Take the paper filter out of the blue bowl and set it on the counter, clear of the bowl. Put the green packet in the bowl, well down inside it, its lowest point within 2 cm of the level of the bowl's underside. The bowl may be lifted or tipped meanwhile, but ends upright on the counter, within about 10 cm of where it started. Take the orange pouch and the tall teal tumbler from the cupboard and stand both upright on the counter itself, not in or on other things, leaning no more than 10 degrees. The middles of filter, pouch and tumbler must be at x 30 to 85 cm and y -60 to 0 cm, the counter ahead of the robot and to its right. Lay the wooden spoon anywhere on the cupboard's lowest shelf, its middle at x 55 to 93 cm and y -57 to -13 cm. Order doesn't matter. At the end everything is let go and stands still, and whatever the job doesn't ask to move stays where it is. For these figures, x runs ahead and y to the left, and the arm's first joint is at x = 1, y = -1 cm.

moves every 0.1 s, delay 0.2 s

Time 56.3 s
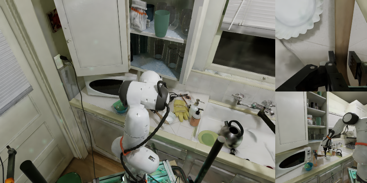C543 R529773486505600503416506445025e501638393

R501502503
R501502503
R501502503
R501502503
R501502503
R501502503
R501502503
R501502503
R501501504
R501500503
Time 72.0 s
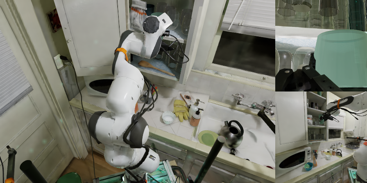C543 R524621505519550585402500522071e477635347

hold
R501500502
R501500502
R501500502
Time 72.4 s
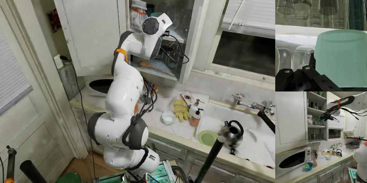C543 R524620505519549585402500521071e477636346

R500499502
R500499502
R500499502
R500499502
R500499502
R500499502
R500499502
R500499502
R500498502
R500498501
R500498501
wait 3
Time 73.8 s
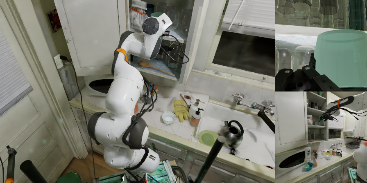C543 R524620505519549585402501521071e477635347

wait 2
R501507498500502500490
R502515496500505500490
R504534490500512500490
R507553484500518500490
R509574475500526499490
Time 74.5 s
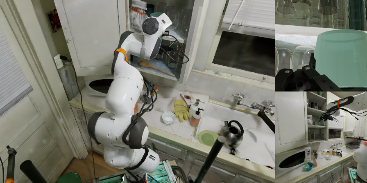C543 R524621506519549585402500522071e476636347

R510587467500530499490
R511595461500534498490
R512597457500535498490
R515596455500536497490
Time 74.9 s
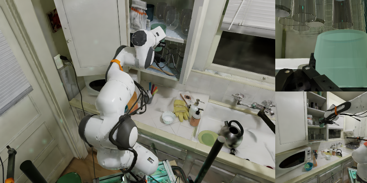C543 R525640504536550579409499542071e465639347

R517593454501537496490
R519590455501536495490
R520588456502535494490
R519586460502530494490
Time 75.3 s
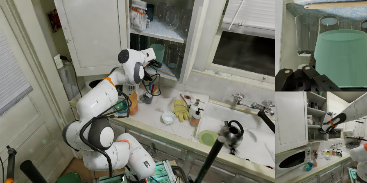C543 R525669498557553563426499568071e446648349

R518584463502525494490
R516583469502517494490
R514582475503511495490
R513583479503507496490
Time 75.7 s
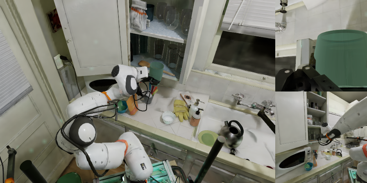C543 R527698491572553546446501584071e431659356

R513584482503505496490
R513584484503505496490
R513584486503504496490
R514582487503504496490
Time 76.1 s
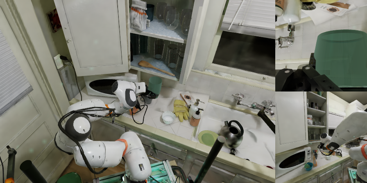C543 R526726487574552542450501587071e425666363

R515580487503503496490
R516576489502503496490
R517572490502503495490
R517567492503503495490
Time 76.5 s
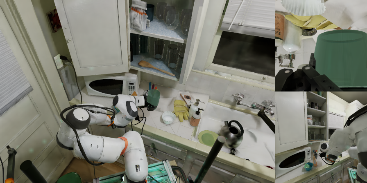C543 R525757485574553542451500587071e420675377

R516563496503503495490
R517556498503503494490
R518550500503502494490
R518537501503502494490
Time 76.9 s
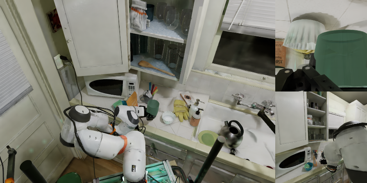C543 R525777483574553541452500588071e418685387

R518527501503501494490
R518514501503501495490
R517507500503501495490
R516500499502501496490
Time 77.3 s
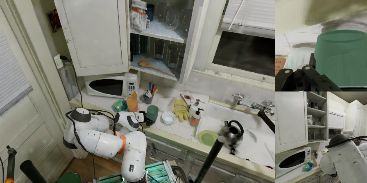C543 R526791484575552540452501588071e416697392

R515500497502502497490
R514500496501502497490
R514500496501502497490
R514500496501502497490
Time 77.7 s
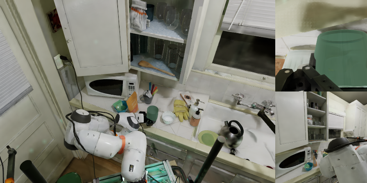C543 R526792484576551541452500588071e415701393

R514500496501502497490
R513500496501501497490
R510500496
R506500497
R502500498
hold
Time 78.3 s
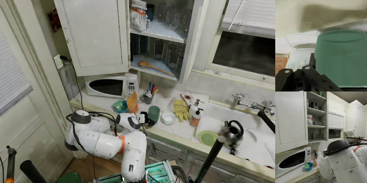C543 R529792484577549541453501588071e415703394

hold
R498500499
R498500499
R498500499500500501518
R498500499500500501518
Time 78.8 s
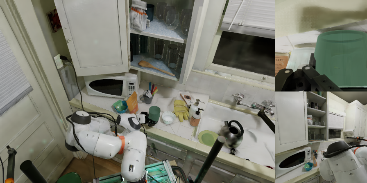C543 R530792484578548541453501588071e415705394

R498500499500500501518
R498499499500500501512
R499497501
R499496501
